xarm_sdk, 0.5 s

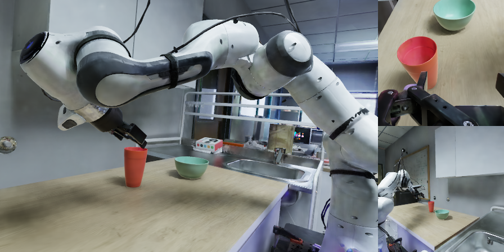R 561 280 174, 10 -83 -55, -99 -5 -11, 88. Camera 79 737 269, 54 -84 -5, -84 -54 9
arm.set_servo_cartesian([560.5, 279.9, 174.3, -168.2, -55.9, -97.0])
arm.set_gripper_position(850)

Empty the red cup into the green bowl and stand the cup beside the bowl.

arm.set_servo_cartesian([599.1, 284.4, 164.9, -175.8, -58.9, -80.8])
